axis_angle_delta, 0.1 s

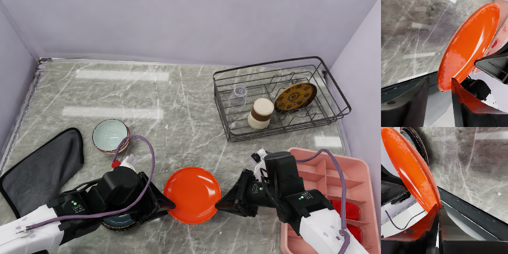R 184 -123 121, 24 71 -67, -23 -63 -74, 4. L 170 18 123, 36 -61 -70, 36 -60 71, 34. Camera 4 -38 827, 49 0 -87, 3 -100 2

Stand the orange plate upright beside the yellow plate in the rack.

right position: 0.0 0.0 0.0; rotation: 0.47 -0.25 0.85 0.2; gripper: 0.0
left position: -1.0 1.6 0.1; rotation: 0.76 0.64 0.06 3.5; gripper: 3.4
